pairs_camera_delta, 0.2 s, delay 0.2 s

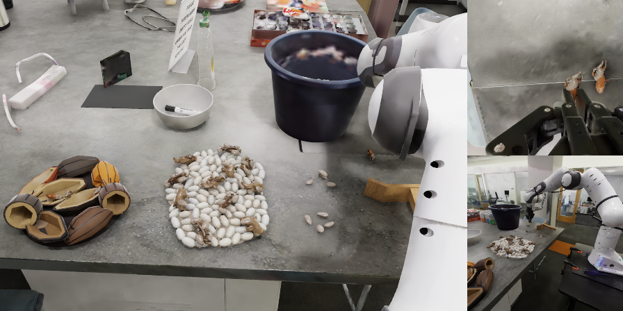R 408 -36 1084, -1 71 70, -99 -8 8, 12. Camera 717, 1 -76 -65

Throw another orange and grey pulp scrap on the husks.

position x=-91 y=-4 z=-92 rotation rx=-1.6 ry=-1.2 rz=-0.8 grip=-11
